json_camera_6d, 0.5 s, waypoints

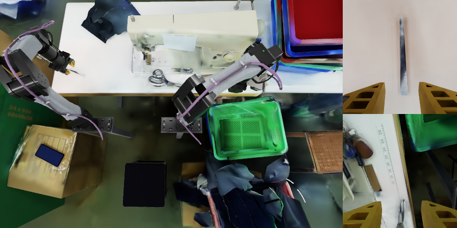R 268 -132 737, 1 11 99, -18 98 -11, 34. L -539 -242 900, 2 19 98, 40 -90 17, 30. Camera 873, -2 -20 -98
{"right": {"position": [0.268, -0.132, 0.737], "rotation": [0.984, 0.175, -0.033, -0.177, 0.978, -0.106], "gripper": 0.034}, "left": {"position": [-0.539, -0.242, 0.900], "rotation": [-0.916, -0.389, 0.099, 0.401, -0.901, 0.167], "gripper": 0.030}}

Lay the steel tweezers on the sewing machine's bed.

{"right": {"position": [0.268, -0.132, 0.737], "rotation": [0.984, 0.175, -0.033, -0.177, 0.978, -0.106], "gripper": 0.034}, "left": {"position": [-0.541, -0.242, 0.927], "rotation": [-0.931, -0.352, 0.098, 0.365, -0.915, 0.174], "gripper": 0.027}}
